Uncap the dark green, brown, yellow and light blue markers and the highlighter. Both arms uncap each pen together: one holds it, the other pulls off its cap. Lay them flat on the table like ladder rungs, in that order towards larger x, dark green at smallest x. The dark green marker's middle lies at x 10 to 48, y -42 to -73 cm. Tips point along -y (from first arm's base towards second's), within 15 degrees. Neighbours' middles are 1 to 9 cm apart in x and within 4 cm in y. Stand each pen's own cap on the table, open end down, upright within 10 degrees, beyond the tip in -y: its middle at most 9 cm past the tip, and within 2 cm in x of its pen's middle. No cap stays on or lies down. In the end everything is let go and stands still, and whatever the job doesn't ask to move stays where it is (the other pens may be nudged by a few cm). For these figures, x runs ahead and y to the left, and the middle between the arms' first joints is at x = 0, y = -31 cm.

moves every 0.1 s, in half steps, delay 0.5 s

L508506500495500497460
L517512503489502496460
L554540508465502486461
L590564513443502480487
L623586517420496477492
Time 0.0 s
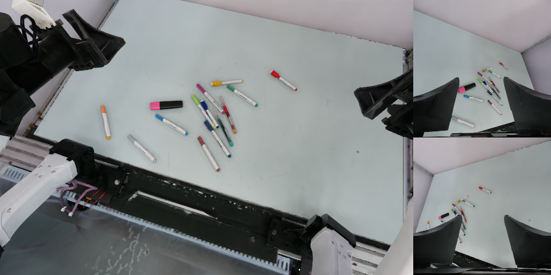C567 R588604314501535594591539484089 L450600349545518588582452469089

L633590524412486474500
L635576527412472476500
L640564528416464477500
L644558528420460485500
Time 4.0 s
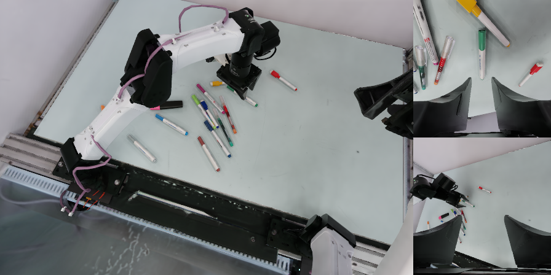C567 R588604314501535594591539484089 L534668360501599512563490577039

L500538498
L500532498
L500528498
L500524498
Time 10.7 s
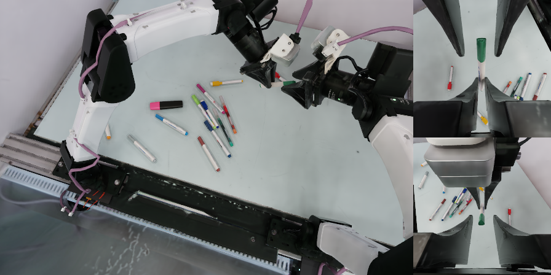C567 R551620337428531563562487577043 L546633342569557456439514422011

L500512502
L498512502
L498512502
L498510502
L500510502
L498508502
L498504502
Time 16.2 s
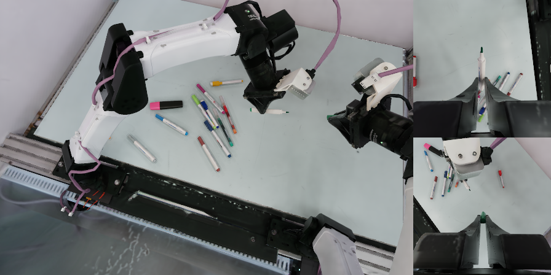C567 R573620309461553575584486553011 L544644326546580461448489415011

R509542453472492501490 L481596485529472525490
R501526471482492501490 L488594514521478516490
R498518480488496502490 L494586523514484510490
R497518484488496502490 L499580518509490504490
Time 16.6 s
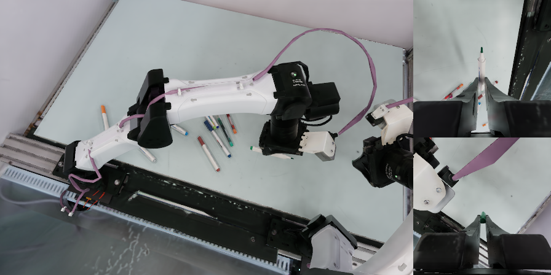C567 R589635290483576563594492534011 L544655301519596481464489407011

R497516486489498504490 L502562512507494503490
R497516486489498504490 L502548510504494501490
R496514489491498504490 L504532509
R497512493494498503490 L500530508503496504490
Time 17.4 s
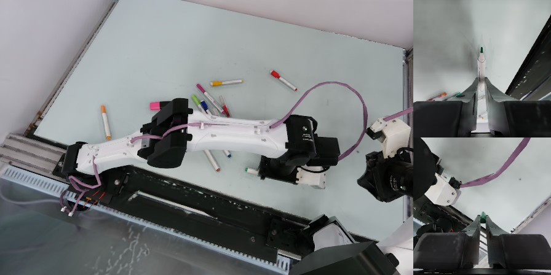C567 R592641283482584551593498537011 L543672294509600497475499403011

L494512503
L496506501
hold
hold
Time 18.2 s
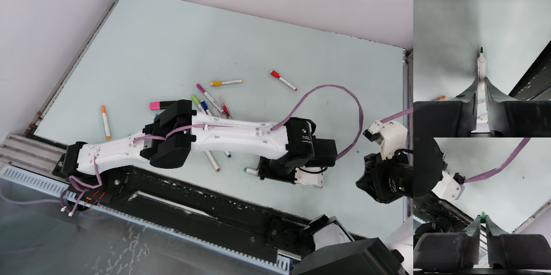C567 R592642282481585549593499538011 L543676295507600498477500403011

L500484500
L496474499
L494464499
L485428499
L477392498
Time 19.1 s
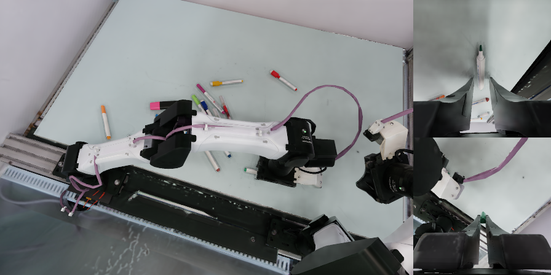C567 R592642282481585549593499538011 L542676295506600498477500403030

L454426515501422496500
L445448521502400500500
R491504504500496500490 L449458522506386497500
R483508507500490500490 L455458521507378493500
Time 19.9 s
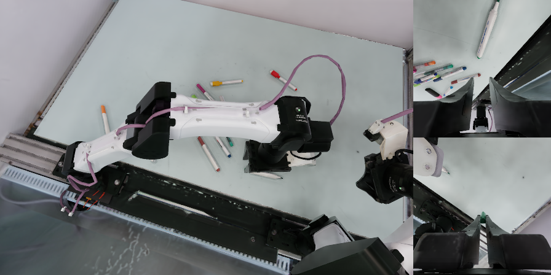C567 R592642282481585549593499538011 L530661298499600500511500401030

R392580543507416497490 L463464521517370484500
R416576542509432496490 L464464523517370484500
R458570538509464496490 L464466525519372484500
R482568532509484496490 L461466528519372484500
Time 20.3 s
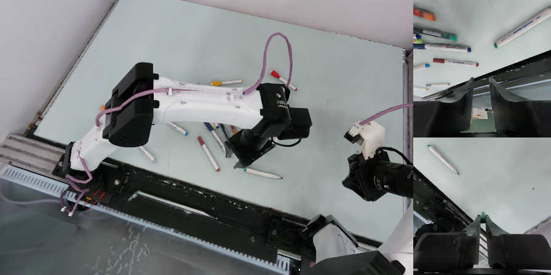C567 R583647284470585543584502555011 L520660300495600504564506423030

R497564525509496496490 L461468528521378484500
R502560522511500496490 L462470528521384484500
R504552520509502496490 L476472523518410486500
R503544518507500497490 L485476519514434489500
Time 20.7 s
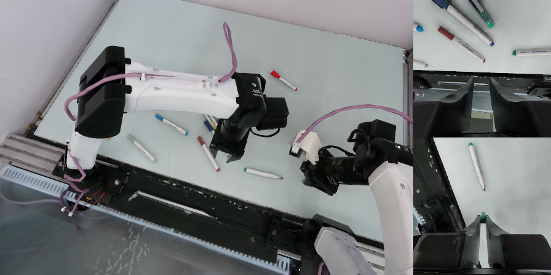C567 R565659287453585523549503587011 L512659303492599507596509474030

R501528518507500497490 L497478515510460490500
R501516516506500497490 L494482511509478494500
R500510510 L493480507507488495500
R499508506 L495478507505494495500
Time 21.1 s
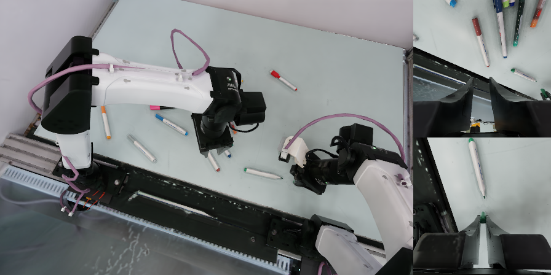C567 R563669288452585521545503589011 L505657305490599511595506529030

R498508502 L495478505505498495500
R498508500 L495478505505500495500
R500506498 L495480505
R500504498 L494486503
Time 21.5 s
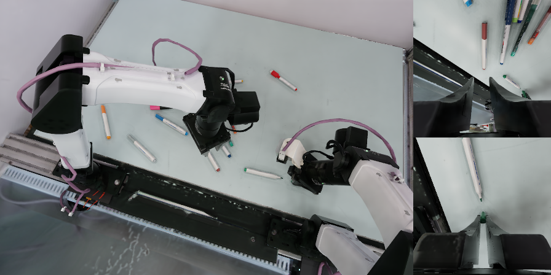C567 R563673290453585523545501589011 L505657307490599512587503549030

L496496501
L496504499
L496506499
L498506498
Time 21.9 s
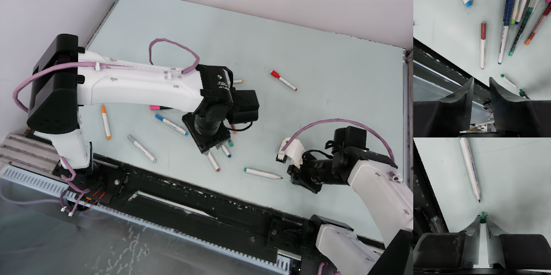C567 R563673291453585524545500589011 L505655307492599514586500550030

L498504498
hold
hold
hold
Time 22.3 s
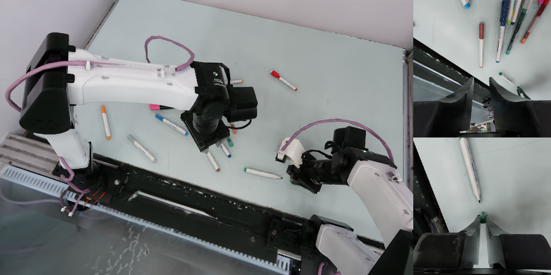C567 R563673291453585524546500589011 L505654308494599515586498550030

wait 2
R502498498500500500524 L500512498498500502509
R502494500500500500523 L500522498498500502509
R502490500500500500522 L500540498498500502506
R502482502 L500558498
R502472502 L504552499
R503464504 L510538500
R503430506 L516518501
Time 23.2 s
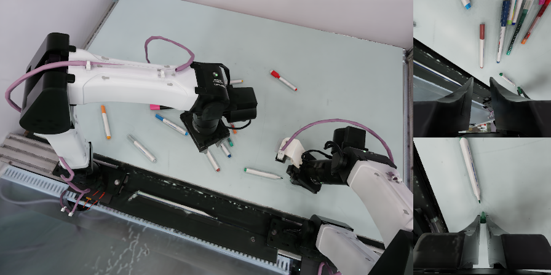C567 R563673291453585524546500589022 L505654308493599515586498550035

R503398507 L515510501
R503386507 L510510500
R500392500500500502500 L508510500
R496408509503506514500 L506510499
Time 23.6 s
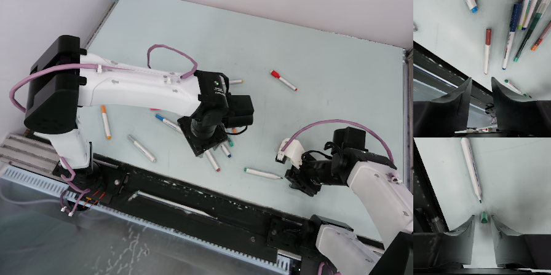C567 R563673290453585524546500589033 L502660307489598514586502550038

R494414523511510524500 L504510499
R494392562528514541500 L504508499
R492368597545516555500 L502506500
R488346620555510563500
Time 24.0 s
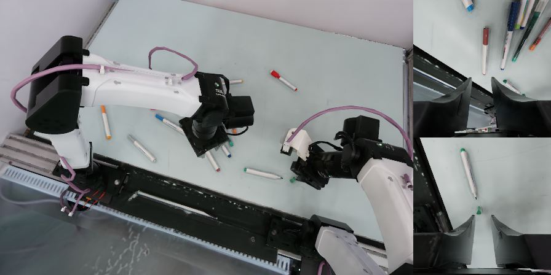C567 R564660293454584528546495589033 L504661308491599515586500550038

R482336632563504565500
R484336629563498561500
R485340623562496557500
R489368594551494543500
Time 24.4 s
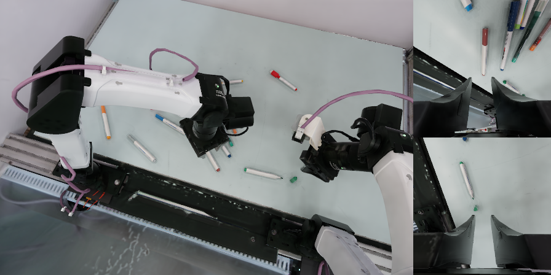C567 R565649298449578535552495585033 L504662308491599515586500550038

R494396566541494531500
R497424537528496521500
R501442524519496513500
R503454516514498510500
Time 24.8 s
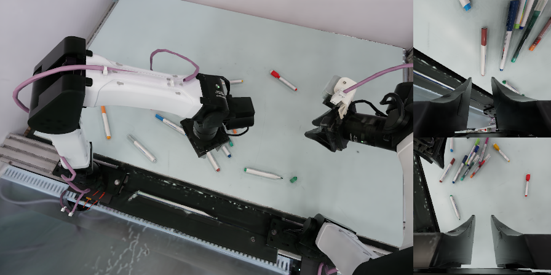C567 R564632315434552553558490581033 L504662308492599515586500550038

R504460511511498506500
R504462509511498504500
R504464509511500504500
R503468507511500502500
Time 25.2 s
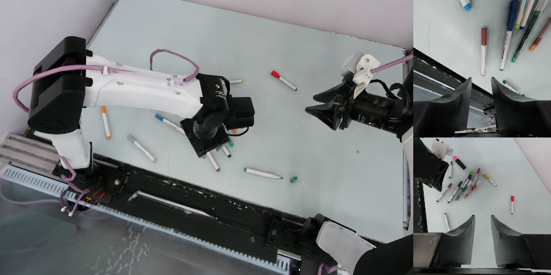C567 R562622324427535559558487580033 L504662308492599515586500550038

R501482504507500503500
R500490502
R500492500
R500496500
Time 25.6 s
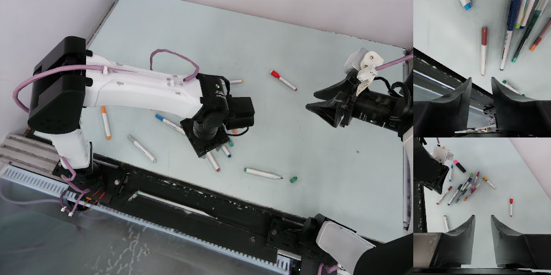C567 R562620325426532559558486580033 L504662308492599514586500550038

hold
hold
hold
hold
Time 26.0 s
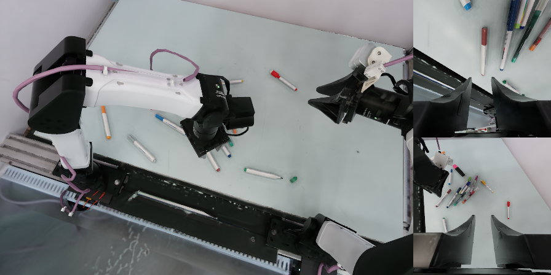C567 R563617326425529560558485580033 L504662308492599514586500550038

hold
hold
R502504500
R502504500 L502510500
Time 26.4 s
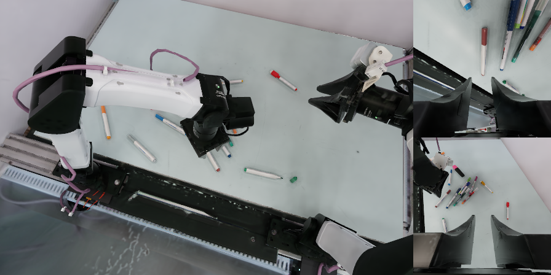C567 R563616326425528560558484580033 L504662308492599514586500550038

L506522499
L508540499500502500500
L510552498500504500500
L510554498
L512540498
L514530499
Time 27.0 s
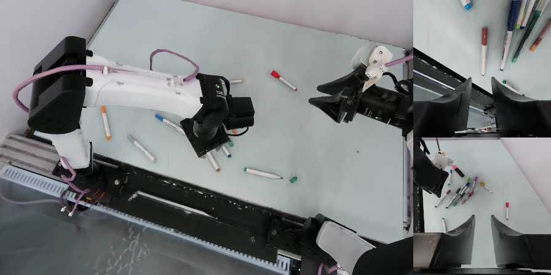C567 R563616326425528560558484580033 L504662308492599514586500550038

L514526499501504496500
L508526499
L506528497
L506526499
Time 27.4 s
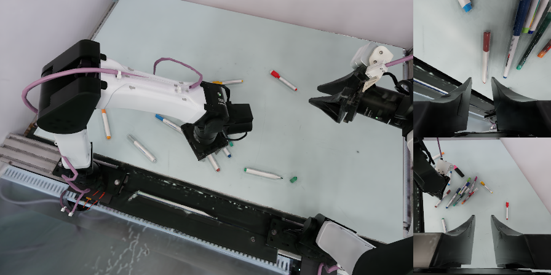C567 R563616326426528561558484579033 L504669307490599514586502550038

L506520499
L504518499
L504518499
L504514497
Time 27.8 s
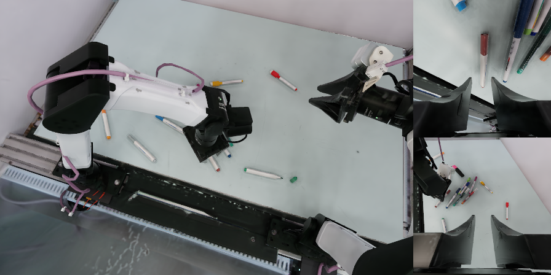C567 R563616326426528561558483579033 L505673308491599514586500550038

L504512497
L502508498
L502506498
L502506500
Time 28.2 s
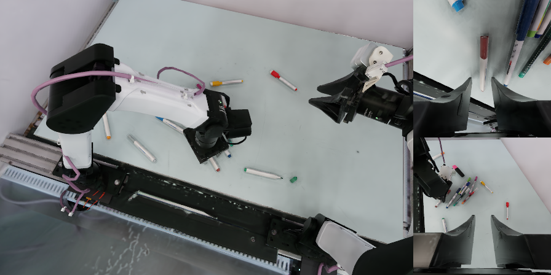C567 R563616325425528560558484580033 L505675308492599514586500550038

L502506498
L502506498
L502506498
R500500500500500500509 L502504498500504502461
R500500500500500500509 L502502498500504502461
R500500500500500500507 L502502498500504502474
L500502500500504502489
L500502500500502502489
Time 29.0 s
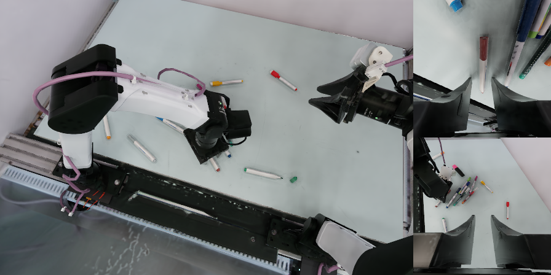C567 R563617325426528560558484580033 L505676308492599514586500550038

L500502500500502502489
L500492500
L500480500
L502446500
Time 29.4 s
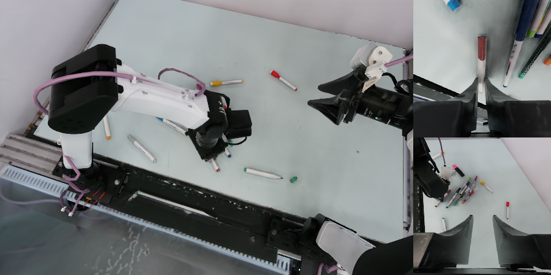C567 R563617325426529560558484580042 L506676308493599515587499550011

L502410500
L509398504497508496490
L509398506495514495490
L515414515488536488490
L523428522479554486490
L535436532475572476490
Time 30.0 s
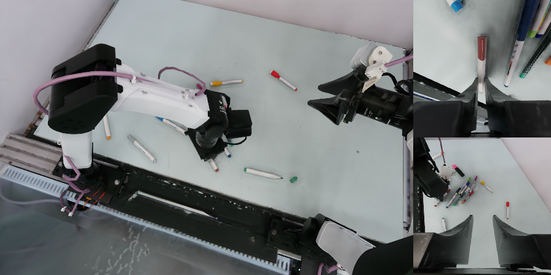C567 R563617325426529560558484580042 L505674308491599514587501549011

L543438533472586471490
L548444529475596466490
L552452525479602463490
L550456525484604458490
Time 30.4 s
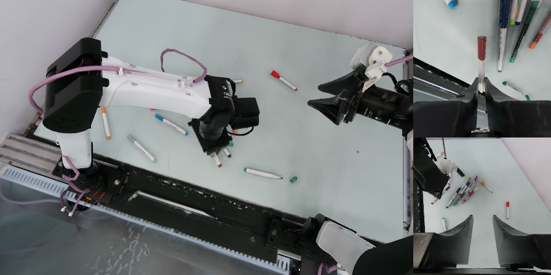C567 R563617325426529560558484580042 L508665309493599512591501541011

L552452525489606453490
L554448528494606446490
L559446532499604439490
L561446531506604436490
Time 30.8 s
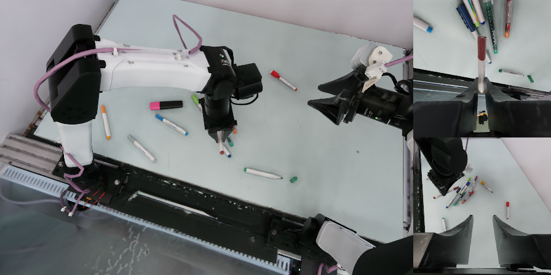C567 R563617325426529560558484580042 L513658316507600500599493508011

L563446533511602431490
L568444534518602425490
L572440537522600421490
L573438539529598417490
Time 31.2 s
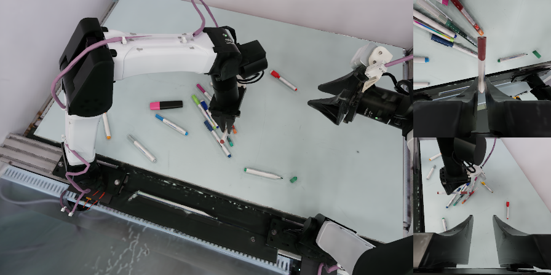C567 R563617325426529560558484580042 L518654321521597487590476464011

L575438541534596412490
L575436541540594409490
L577434542543592406490
L582430543551590403490
